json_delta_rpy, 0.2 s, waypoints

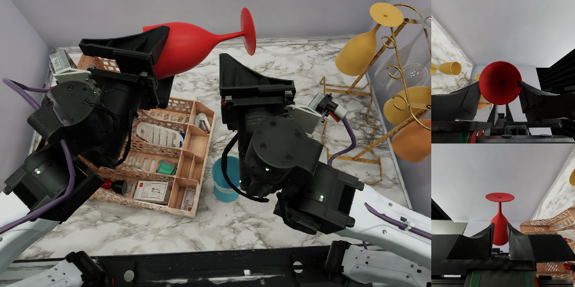R 297 -44 444, 100 -4 0, 0 -6 -100, 29. L 334 64 446, 97 -25 -2, 1 -1 100, 82. Camera 17 -9 797, 40 -1 -92, -5 -100 -1

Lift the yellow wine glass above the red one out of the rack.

{"right": {"position": {"x": 14.2, "y": -35.5, "z": -11.8}, "rotation": {"roll": -7.8, "pitch": -1.1, "yaw": -7.1}, "grip": 0.34}, "left": {"position": {"x": 24.0, "y": 15.9, "z": -4.3}, "rotation": {"roll": 4.9, "pitch": -0.8, "yaw": 2.4}, "grip": 0.47}}
